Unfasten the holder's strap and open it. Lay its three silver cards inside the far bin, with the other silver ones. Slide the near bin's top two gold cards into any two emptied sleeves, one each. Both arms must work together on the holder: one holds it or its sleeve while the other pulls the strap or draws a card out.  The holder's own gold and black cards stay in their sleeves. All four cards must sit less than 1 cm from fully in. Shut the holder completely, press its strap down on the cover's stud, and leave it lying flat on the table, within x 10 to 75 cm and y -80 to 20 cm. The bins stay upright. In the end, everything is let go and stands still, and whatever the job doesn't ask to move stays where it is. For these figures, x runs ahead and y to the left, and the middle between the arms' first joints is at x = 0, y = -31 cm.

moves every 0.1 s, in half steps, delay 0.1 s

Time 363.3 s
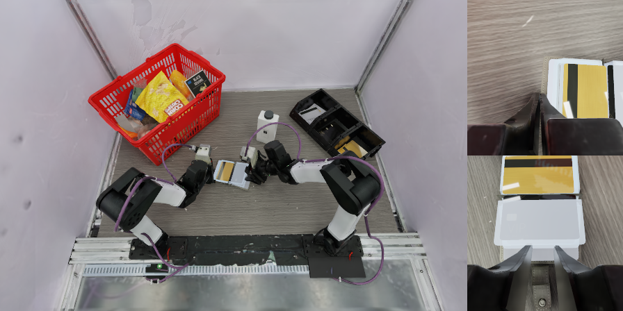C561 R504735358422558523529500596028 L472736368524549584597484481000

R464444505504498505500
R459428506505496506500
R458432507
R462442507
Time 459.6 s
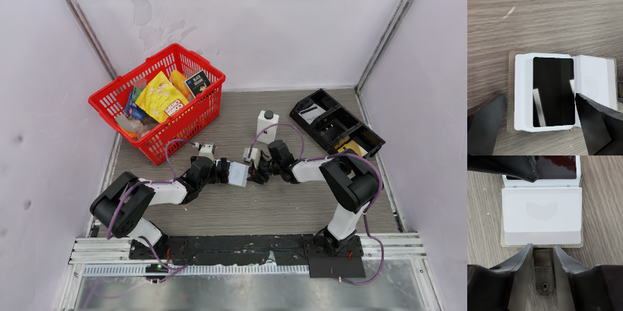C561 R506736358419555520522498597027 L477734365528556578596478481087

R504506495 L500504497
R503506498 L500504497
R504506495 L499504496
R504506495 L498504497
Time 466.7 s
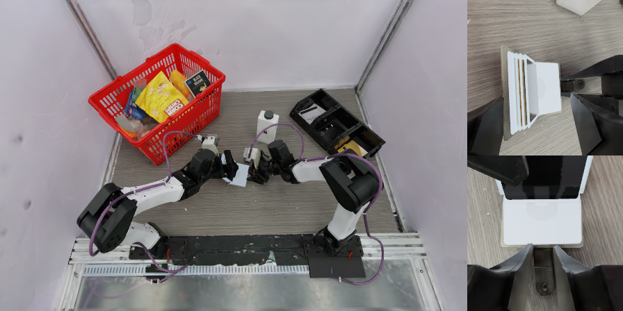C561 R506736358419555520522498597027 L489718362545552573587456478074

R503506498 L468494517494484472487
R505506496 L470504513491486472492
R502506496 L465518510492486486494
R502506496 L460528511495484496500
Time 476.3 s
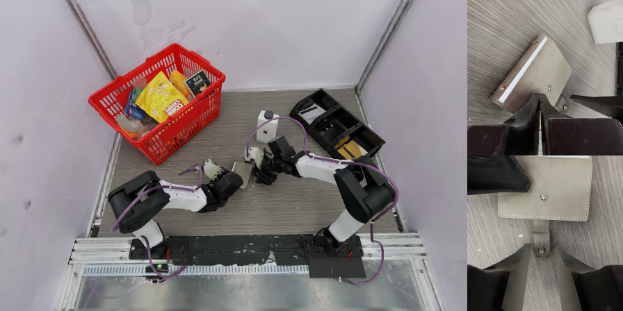C561 R516734354433573517523499597033 L499731357515555582565432534000

hold
hold
hold
hold
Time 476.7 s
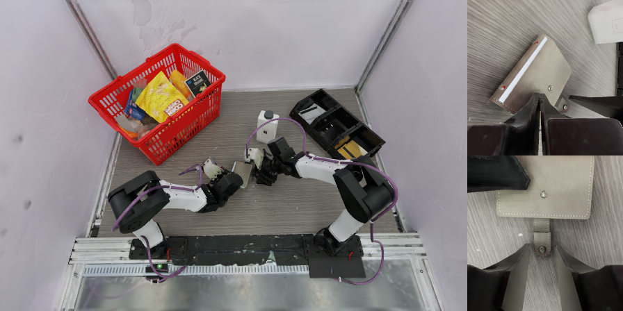C561 R516735354434573517524499597033 L499731357515555582565432534000

R497498502500500500495
R494498502500500500495
R494498502500500500495
R495496504501500502495
R496494505501500502495
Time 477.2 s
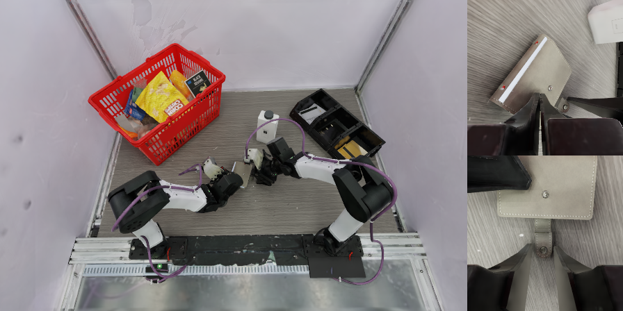C561 R516735354435574517524500597026 L499731357515555582565432534000

R496492505501500502495
R496494505501500502495
R496494505501500502495
R496494505501500502495
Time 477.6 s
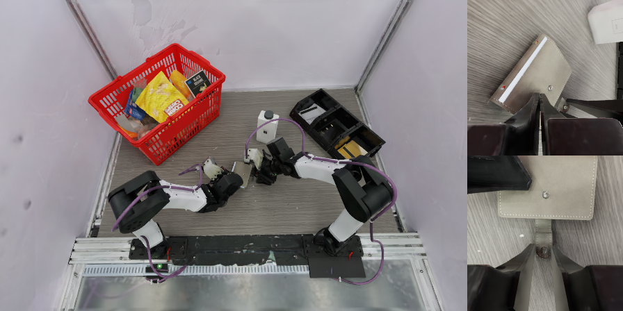C561 R516735354435574517524500597020 L499731357515555582565432534000

R498494507501500502495
R499494506503500500495
R498494504503500500495
R496494505501500502508
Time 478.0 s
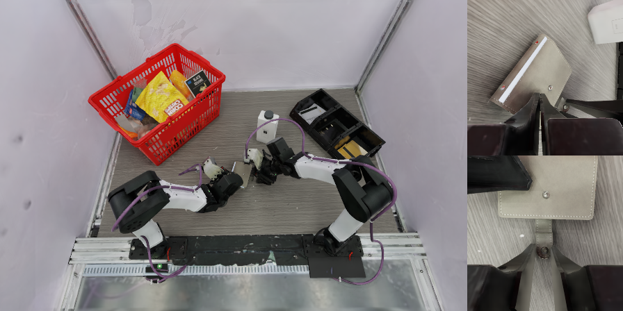C561 R516735354435574517524500597020 L499731357515555582565432534000

R498494504
R498494504
R497494502
R497496502
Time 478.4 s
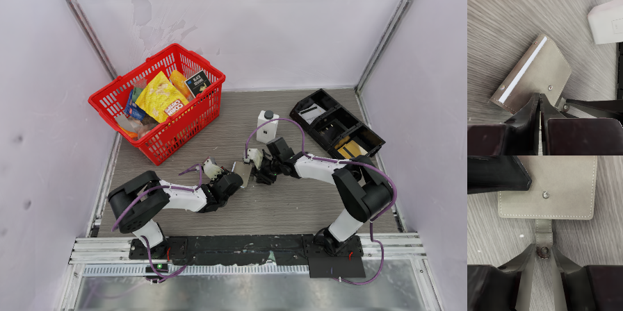C561 R515735354435574517524499597020 L498731357514555583565432534000

R498496504
R498496501
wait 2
R493484501
R487470503
R476460506502500499500
R468454507500502497500
R461460508501502494500
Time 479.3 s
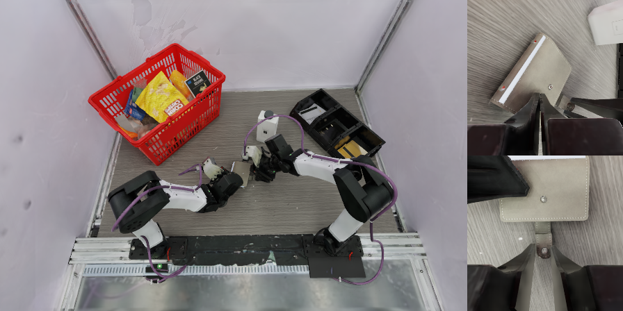C561 R513731355435574517524499597020 L498731357514554583565432534000

R456468509498504494500
R459488506497506490500
R476518496489508483500
R496540485486508478500
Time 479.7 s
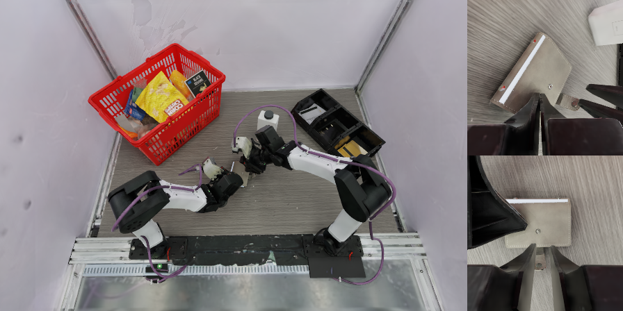C561 R504722360433571521524495597018 L498731357514554583565432534000

R505544484484508477500
R507540487487508480500
R506538488488506481500
R509536485489506483500
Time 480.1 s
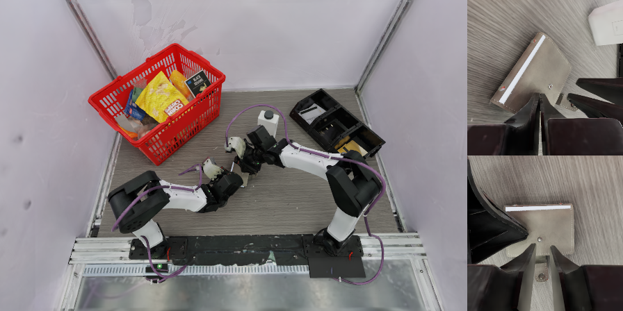C561 R501724360437575520526496597018 L498731357514554583565432534000

R512538486489504483500
R512540486491504485500
R509540488491504485500
R512538486492504486500
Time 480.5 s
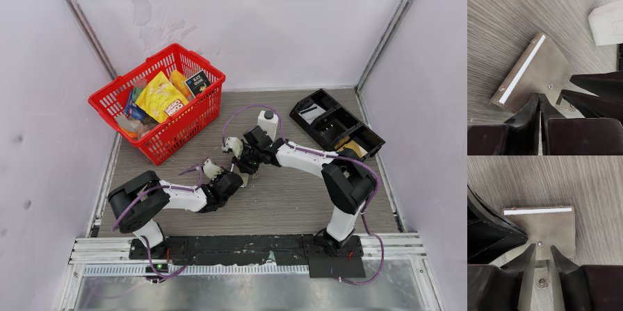C561 R499727360439577519527497596018 L498731357514555583565432534000

R512530486493504488500
R515524486493504488500
R515524486493502491500
R515524486493502491500
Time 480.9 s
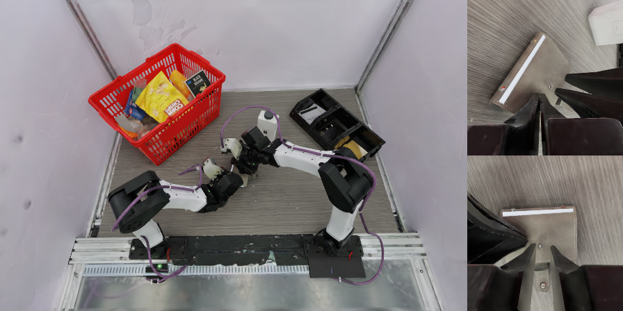C561 R499727360440578520527497596018 L498731357514554583565432534000

R516524485493502491500
R516524485493502491500
R515520486494502492500
R511516489495500494500
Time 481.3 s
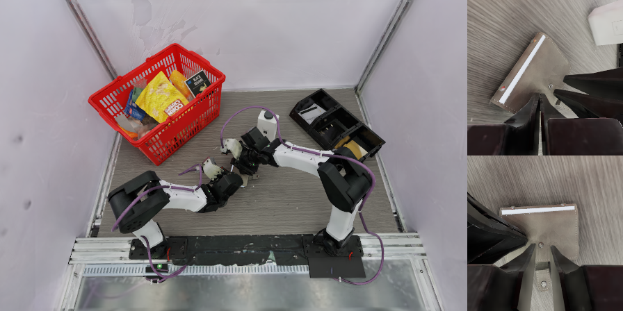C561 R500729360443580519528498596018 L498731357514554583565432534000

R508510491
R505508494
R504506495
R503506498
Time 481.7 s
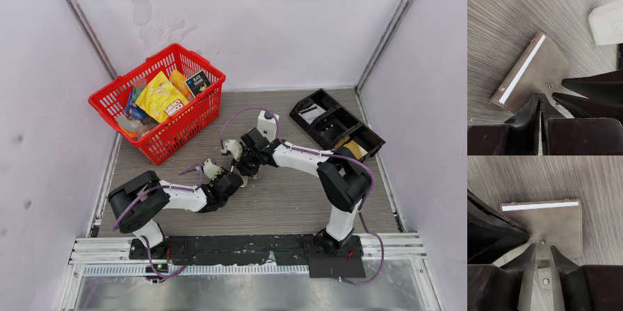C561 R500730359444581518528499596018 L498731357514554583565432534000

R503504498
R502504499
hold
hold
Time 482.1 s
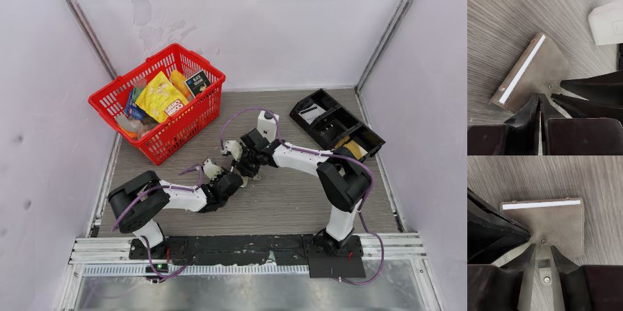C561 R501730358444581517528499596018 L498731357514554583565432534000

hold
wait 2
R526490495504498515490
R554482488508494529490
R551476488509494531494
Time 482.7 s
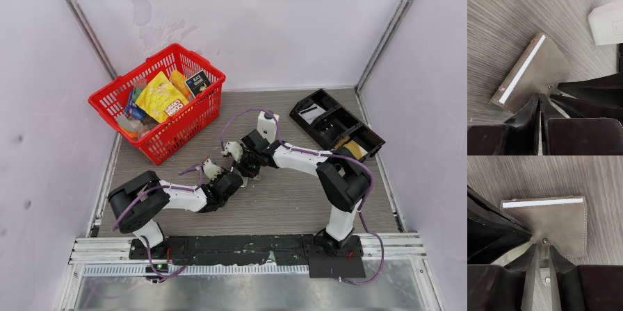C561 R504732357442580517528499596008 L498731357514555583565432534000

R558470493512492539500
R536464505518488547500
R526464505520486548500
R521464511521488547492
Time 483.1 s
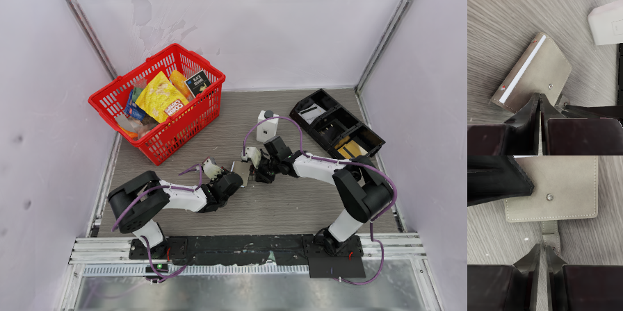C561 R515734353434573517528504596007 L498731357514554583565432534000

R513468513522486541492
R507470509522486538500
R504468512521486534500
R494460515522488528500
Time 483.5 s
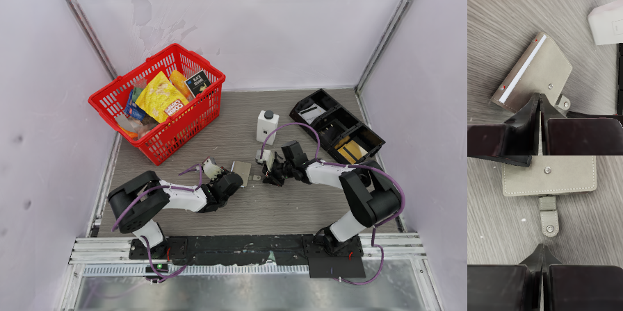C561 R522736352425564517527505596000 L498731357514555583565432534000

R486464518520490523500
R485470517518492517500
R487480515514494515500
R493488513513494513500
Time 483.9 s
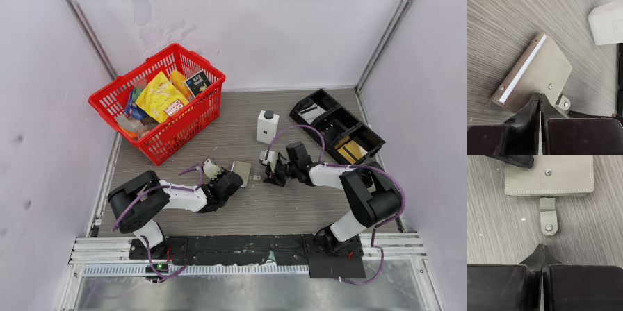C561 R522735352421558518524503597000 L498731357514555583565432534000

R494494512510494510500
R494496512509496508500
R493492511507496509500
R493488511507496509500
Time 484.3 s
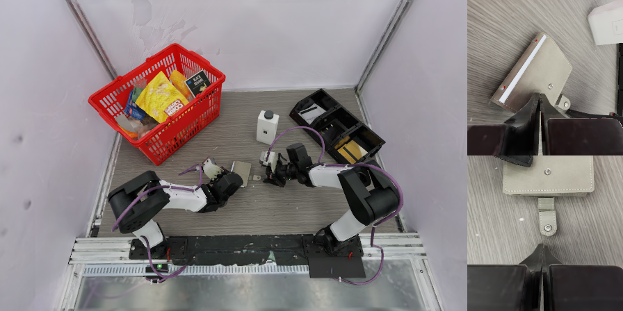C561 R522736352420557519524502597000 L498731357514555583565432534000

R495486509507496509500
R495486509506496508500
R495486509506496508500
R495486509506496508500
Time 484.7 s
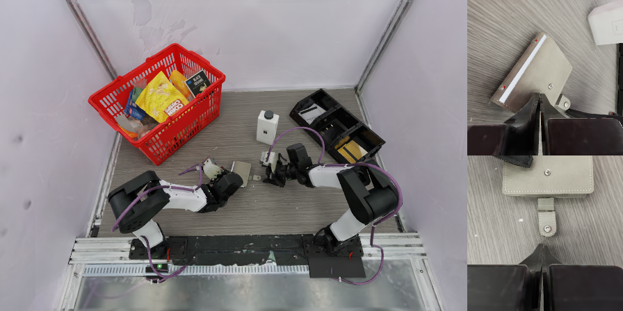C561 R521736353419556519523501597000 L498731357514555583565432534000

R496486508505498506500
R496490505504498505500
R497494502
R498496501
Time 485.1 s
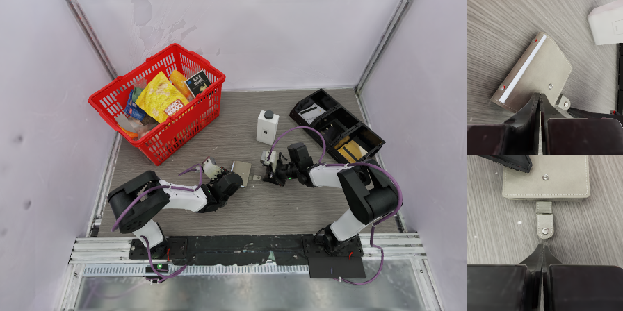C561 R521735353417553519522500598000 L498731357514555583565432534000

hold
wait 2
R494502505
R488504507
R482502509
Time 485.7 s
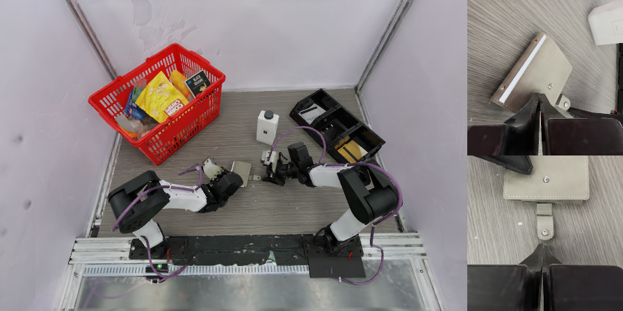C561 R521735354417553519522500598000 L498731357514555583565432534000

R477498510
R474484512
R471472515
R469466519
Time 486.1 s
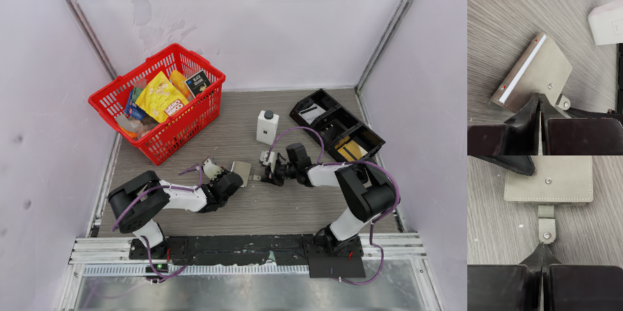C561 R519736353417553517521500598000 L498731357514555583565432534000

R463462518
R453460521
R442456522507500502500
R433452524509498505500
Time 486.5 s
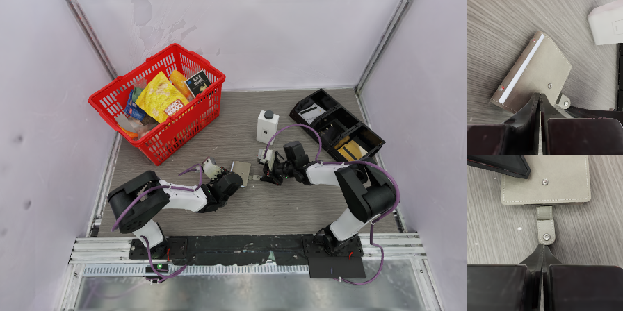C561 R519735354420557518524503597000 L498731357514555583565432534000

R427448523510496510500
R427450521508496507500
R432454517506496501500
R457470513
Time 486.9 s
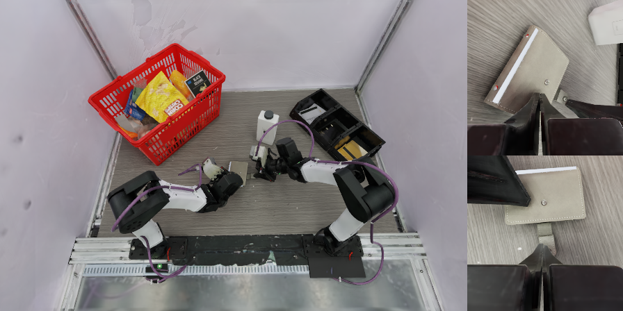C561 R509729356418554518520498598000 L498731357514555583565432534000

R476488511497506490500
R486504505491508485500
R485508504491508482500
R481506505492506483500
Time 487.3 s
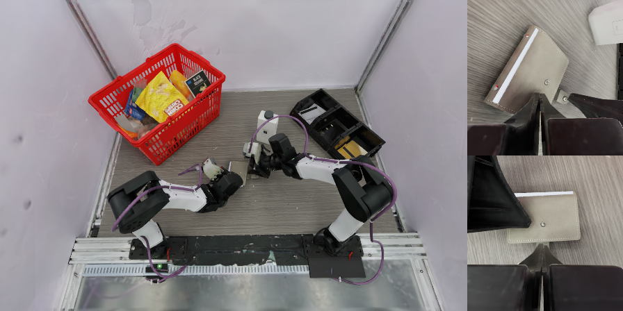C561 R505727358419556517519498598000 L498731357514555583565432534000

R484506505492506483500
R484508505492508483500
R491506505495508486500
R496506501496508488500
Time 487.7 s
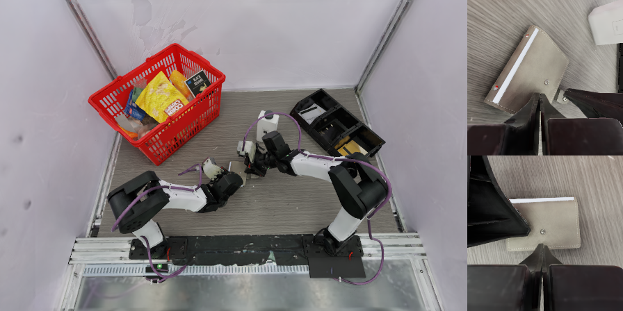C561 R503727358421560516519498598000 L498731357514555583565432534000

R500504500495506491500
R500502503497506492500
R497500502498506494500
R495500504498506494500
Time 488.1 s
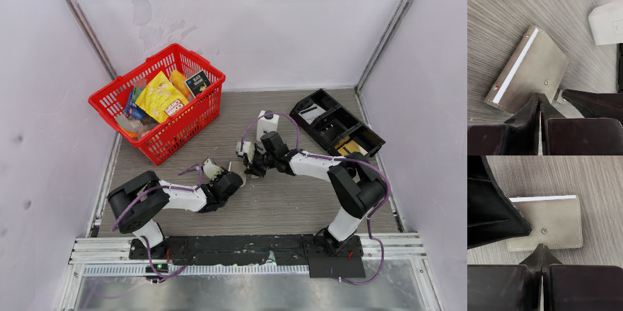C561 R503728358423561517520499598000 L498731357514555583565432534000

R495500504499506496500
hold
hold
hold
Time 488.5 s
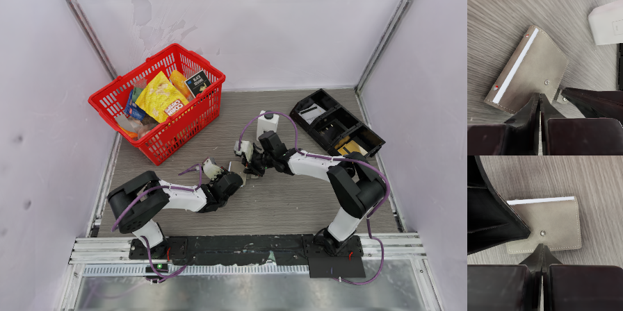C561 R503728359424563518522499597000 L498731357514555583565432534000

hold
hold
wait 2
R517498499499492493519 L494494502
R536498497498486484519 L488488504
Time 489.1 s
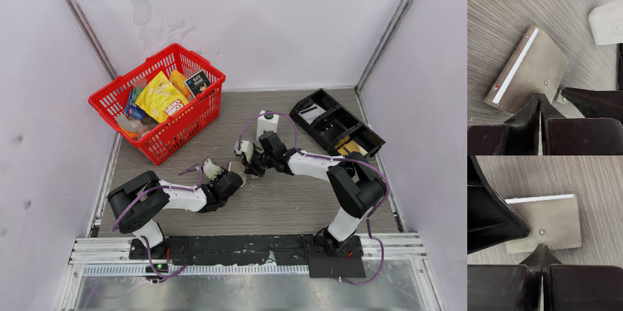C561 R503728358425564518523499597001 L498731357514555583565432534000

R533498497499486486517 L490488503
R536510495498484484514 L479488506500496500500
R537522489495484484513 L469488509503492500500
R533522490495484484510 L461488512504490502500
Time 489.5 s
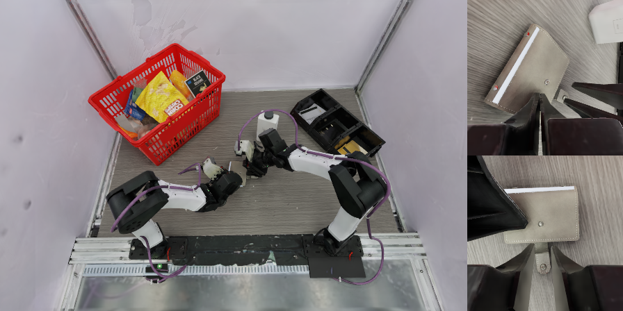C561 R506728358429569514518498598026 L498731356515556581565432534000

R525524493497488490500 L461490512505488504500
R518522494498490494500 L461494515505488504500
R515522496499492496500 L462496517506486505500
R513524497 L462500517506486505500
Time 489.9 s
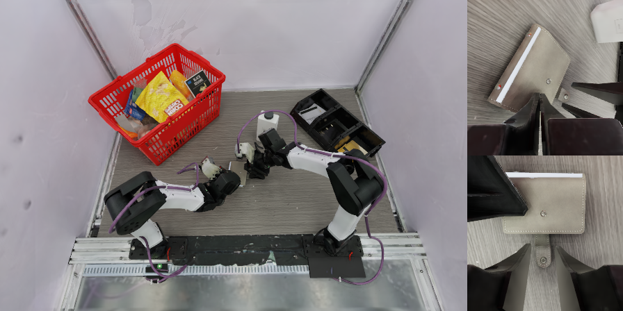C561 R508731358432573510513498599031 L497731356517557580564432535000

R512524499 L462502517508486507500
R512524499 L462506517508486507500
R510518500 L462506517508486507500
R510514500 L462506517506486508500
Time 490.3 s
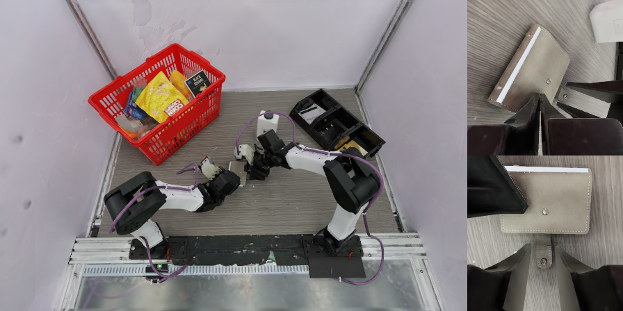C561 R509734357434574508512499599031 L497731356518556581563430535000

R508510501 L462506517506486508500
R508510501 L462506517505486509500
R510510500 L462506517505486509500
R510510500 L462506517505486509500
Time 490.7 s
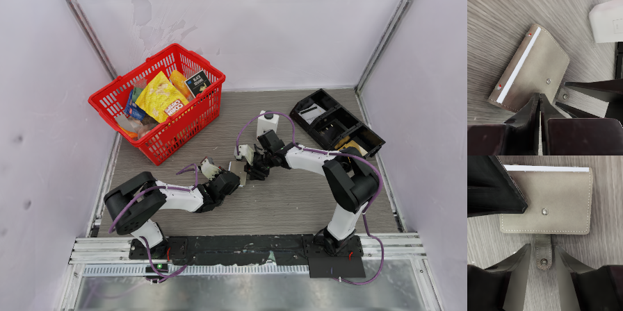C561 R509734357433574509512499599031 L497731356518556581563430534000

R509510498 L462506517505486509500
R505506496 L462506517505486509500
R499502496 L462506517505486509500
R496500495 L462506517505486509500
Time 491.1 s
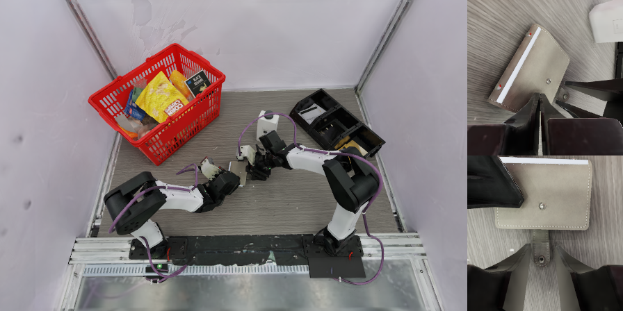C561 R510735358433574509512498599031 L497731356518556581563430535000

R499500496 L462506517505486509500
L462506517505486509500
L462506517505486509500
L462506517505486509500
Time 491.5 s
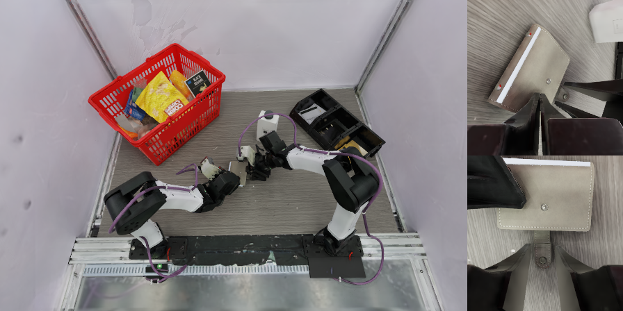C561 R510735357433574508511499599031 L497731356518556581563430535000

L462506517506486511500
R503500500 L462506517506486511500
R504502499 L462506517505486509500
R507502499500500500495 L462506517505486509500
R509502498500498500495 L462506517505486509500
R506500501501498502495 L462506517506486511500
R503498500501498502495 L462506517505486509500
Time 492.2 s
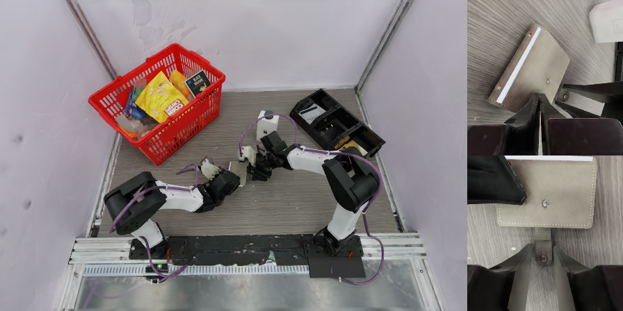C561 R511736357433574508511499599027 L497731356518556581563430535000

R500496500501498502495 L462506517505486509500
R498496501501498502495 L462506517505486509500
R498494501501500502495 L462506517506486511500
R500496503501500502495 L462506517506486511500
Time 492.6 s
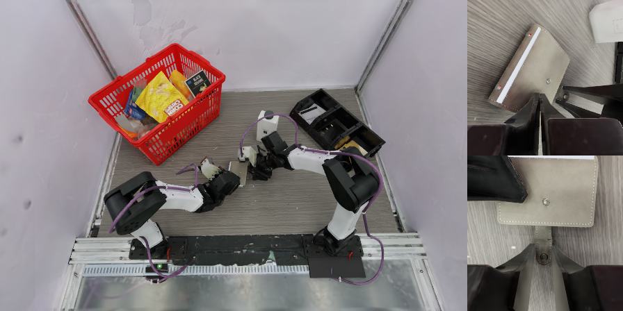C561 R511736357433574507510500599021 L497731356518556581563430535000

R500496503501500502495 L462506517506486511500
R500496503501500502495 L462506517505486509500
R500496503500500500495 L462506517505486509500
R500496503500500500508 L462506517506486511500
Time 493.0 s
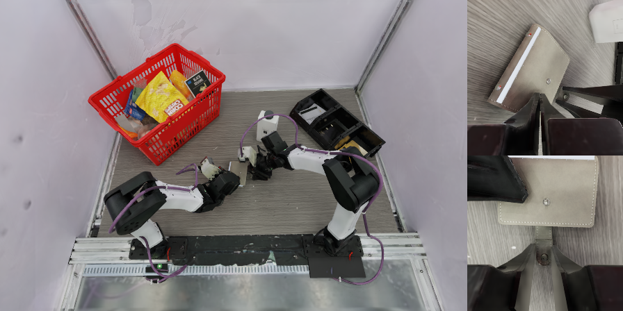C561 R511736357432573507510500599020 L497731356518556581563430535000

R500496503 L462506517506486511500
R500496503 L461506515506486511500
R500496503 L462506517506486511500
R500496503 L463506514506486511500
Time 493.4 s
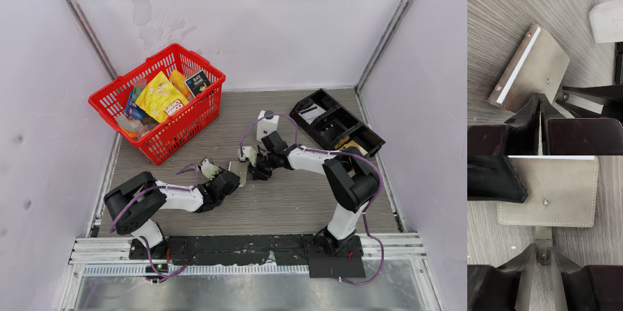C561 R511736357432573507510500599021 L497731356518556581562430535000

L464506515506486511500
L469504512505488509500
L470504510505488509500
L472504509505490509500
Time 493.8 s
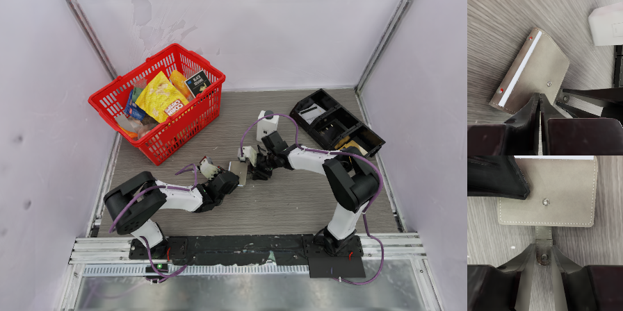C561 R511736357432573507510499599021 L496731357517555581562429535000

R496488501 L472504509505490509500
R490478500 L473504508505490509500
R483470501 L475504507503490510500
R476466498 L476504506503492510500
R469466499 L479504506502492509500
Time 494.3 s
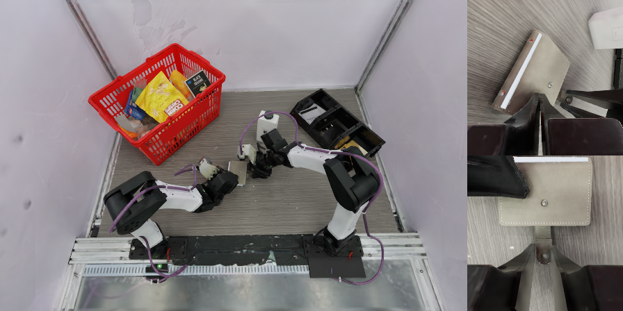C561 R511734358432573507510500599020 L495731358516555582561429535000

R464470500 L482504503502494509500
R468476497 L482504503502494509500
R475484497 L484504502501496507500
R485496494 L487504503501496507500
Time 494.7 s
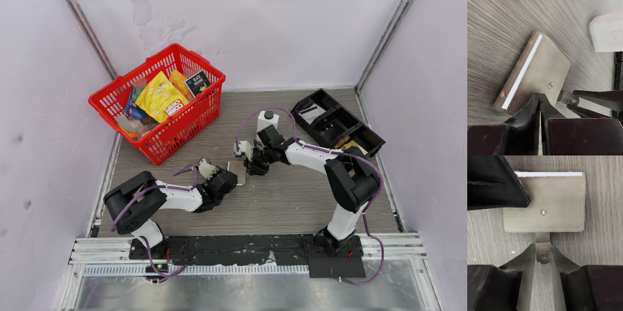C561 R507729359432573507509499600019 L495731358514554583562430536000

R492500493500504500508 L488504501501496507500
R492500493 L488504501501496507500
R492500493 L488504501499498506500
R494500495502502499508 L490504500
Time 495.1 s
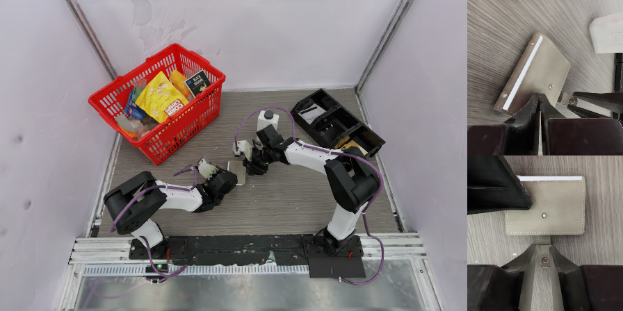C561 R507729359432573507509500600017 L494731358513554583562430536000

L490504500
L492504499
R501500504503502500508 L492504499
L492504499
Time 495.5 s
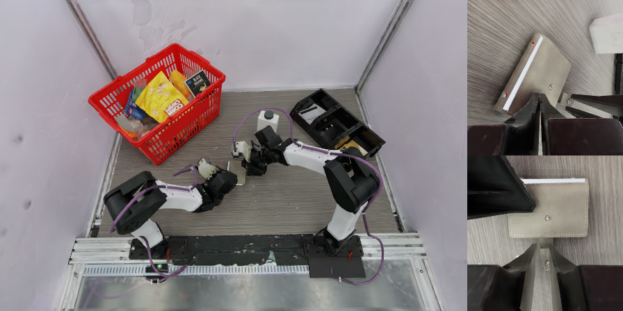C561 R506729358433573507510500599016 L494731358513554583562430536000

L492504499
R503502498500500500508 L492504499
R503502498 L492504499
L492504499
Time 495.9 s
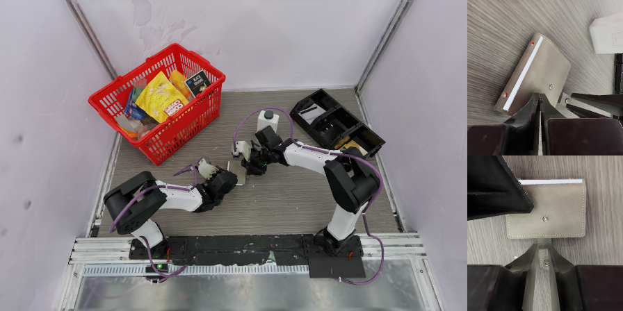C561 R506729358432573508511499599013 L494731358513554583562430536000

L492504499
L492504499
R522496503501498514490 L492504499
R545494506503498530490 L492504499
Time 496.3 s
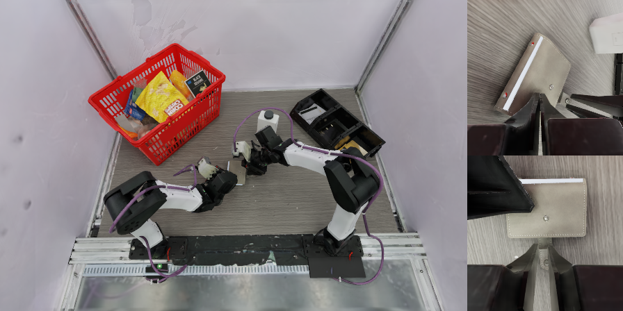C561 R506729358432573508511499599011 L494731358513554583562430536000

R558498503503496540500 L492504499
R551494511505492546505 L492504499
R527492509510488545505 L492504499
R502488503510484535505 L492504499
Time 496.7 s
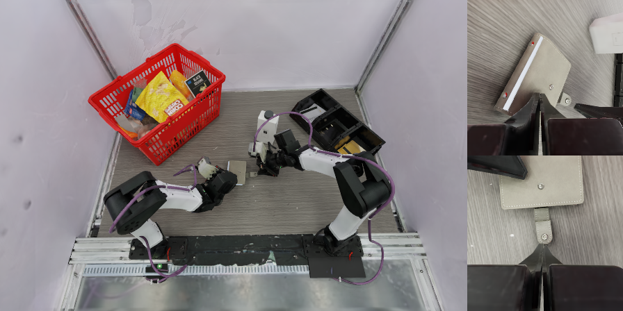C561 R517731359424564511515502599000 L494731358513554583562430536000

R494492499509484528500 L492504499
R491496502509486521500 L492504499
R497506500506490518500 L492504499
R502510499503492513500 L492504499
